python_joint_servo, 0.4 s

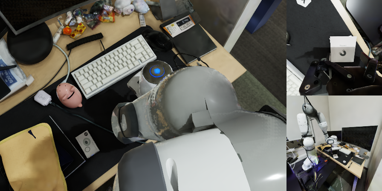R joints -23 1 -12 -164 -1 165 -81, 288 -203 47, -1 0 -100, -72 70 1, 88. Camera 125 12 936, 25 -25 -93, -71 -71 0
arm.servo_j([-0.406, 0.011, -0.203, -2.865, -0.010, 2.888, -1.415])
arm.gripper.move(0.088)

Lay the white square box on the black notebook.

arm.servo_j([-0.420, 0.010, -0.200, -2.872, 0.012, 2.906, -1.457])
